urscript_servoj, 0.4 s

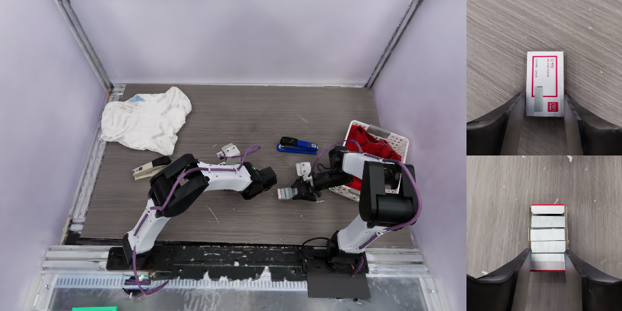R joints -5 94 42 -48 -57 -104, 222 -197 38, -3 85 -53, 100 5 3, 37. L joints -61 125 81 -50 -60 -93, 298 38 22, 73 46 -51, 52 -86 -2, 40. Camera -166 -1 948, 50 2 -86, 1 -100 -1
servoj([-0.0848, 1.6401, 0.7401, -0.8397, -0.9949, -1.8105]) # right
rq_move(151) # right
servoj([-1.0648, 2.1835, 1.4118, -0.8643, -1.0521, -1.6228]) # left
rq_move(140) # left

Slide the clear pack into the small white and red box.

servoj([0.0325, 1.4443, 0.8246, -0.9605, -0.6574, -1.5801]) # right
rq_move(181) # right
servoj([-1.1014, 1.7761, 0.8372, -0.0514, -0.9352, -0.8756]) # left
rq_move(148) # left
